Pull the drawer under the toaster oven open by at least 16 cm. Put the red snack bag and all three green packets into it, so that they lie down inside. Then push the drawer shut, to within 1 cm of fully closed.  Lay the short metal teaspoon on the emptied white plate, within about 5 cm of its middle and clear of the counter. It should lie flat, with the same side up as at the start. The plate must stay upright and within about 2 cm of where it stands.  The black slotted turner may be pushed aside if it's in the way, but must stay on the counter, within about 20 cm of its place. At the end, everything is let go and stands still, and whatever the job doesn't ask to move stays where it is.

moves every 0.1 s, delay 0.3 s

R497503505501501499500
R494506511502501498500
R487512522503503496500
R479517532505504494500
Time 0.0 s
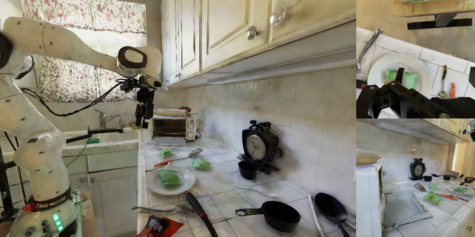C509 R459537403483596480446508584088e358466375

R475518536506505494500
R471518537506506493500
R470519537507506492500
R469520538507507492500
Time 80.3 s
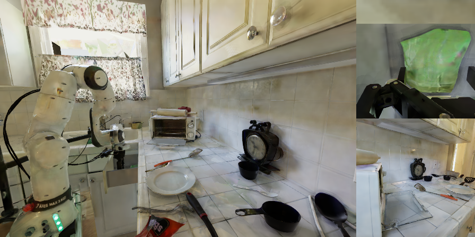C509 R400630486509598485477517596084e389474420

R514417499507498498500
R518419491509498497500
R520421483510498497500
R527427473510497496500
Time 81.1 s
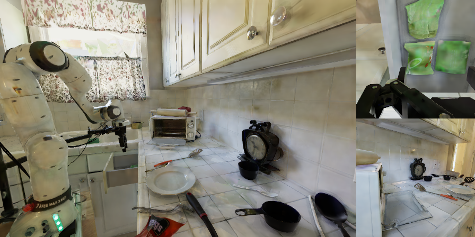C509 R411589487516599500476504597084e366465390

R522483475500494504500
R522489476499494505500
R524491475498493506500
R529491471498492507500
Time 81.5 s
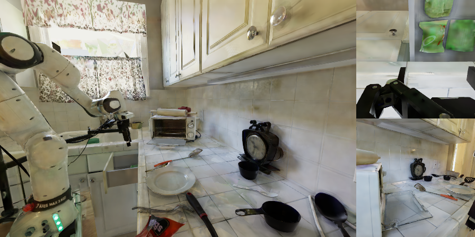C509 R423578476518598504472501596084e358466377

R524492476499494506500
R525493476499494506500
R526494475499494506500
R530494471499493506500
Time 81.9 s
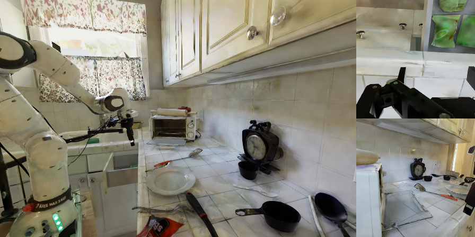C509 R431576468515599504468501595084e358467374

R525494477499494505500
R527493476499494505500
R529492475498493505500
R535492471498492505500
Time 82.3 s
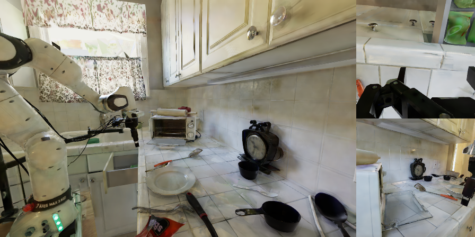C509 R439575460511599504464501593084e358467373

R530492477498494504500
R532493476498494504500
R534494475497493504500
R539494471497492504500
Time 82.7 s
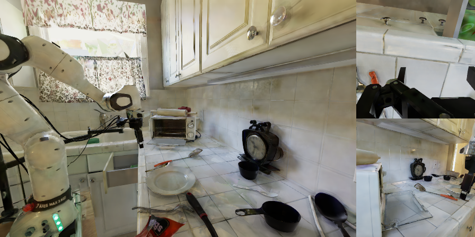C509 R447574452509600504460499592084e359467372

R534496476497493504500
R536497475496493504500
R538497474496493504500
R541497471496493504500
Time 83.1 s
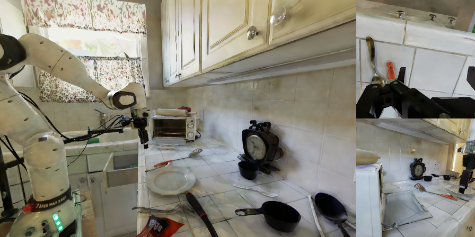C509 R454572446507600505456499590084e360467372

R536498476496494504500
R534498477496494504500
R531498481496494504500
R529498482497494504500
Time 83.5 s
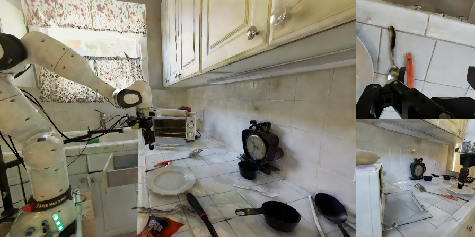C509 R462571438505600504453499588084e363466373

R527499483497495504500
R524499485497495503500
R521499488497496503500
R516500491497496503500
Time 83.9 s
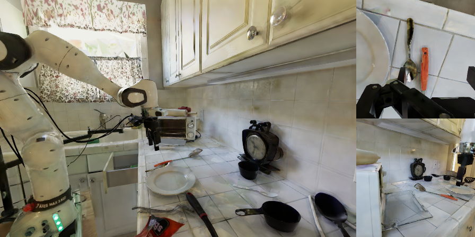C509 R468570433503600503450499587084e366465375

R515500492497496503500
R515500491497496503500
R516500490498496503500
R517499490498496503500
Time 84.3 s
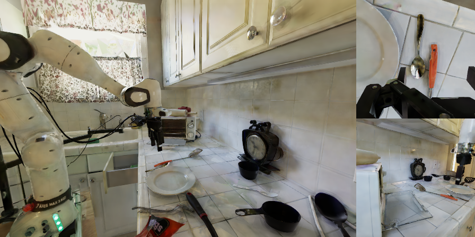C509 R471570431502600502449499586084e368465376

R516500491498497503500
R513500494498497502500
R511500496498497502500
R509500497498497502500
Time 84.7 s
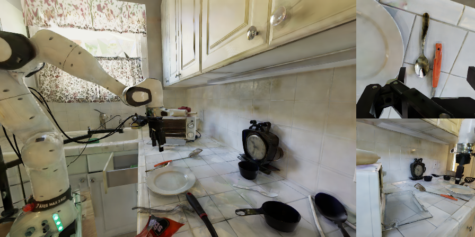C509 R473570429502600502448499585084e369465377

R509500497498497502500
R509500497498497502500
R508501497498498502500
R506501498
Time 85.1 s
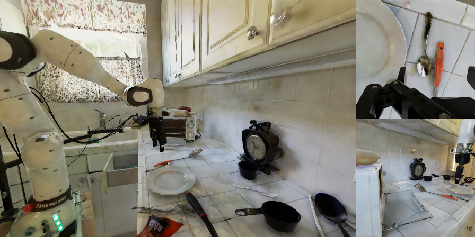C509 R474570428502600502447500585084e370465377

R503501500
hold
R498499502
R497499502
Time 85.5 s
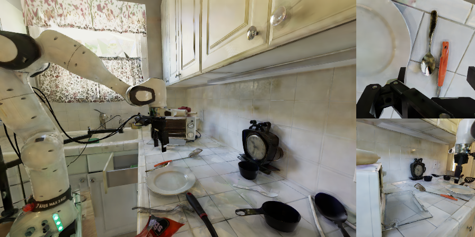C509 R476570427500600499446501584084e372465379

R497499502
R497499502
R497499501
R498499501
R498499500
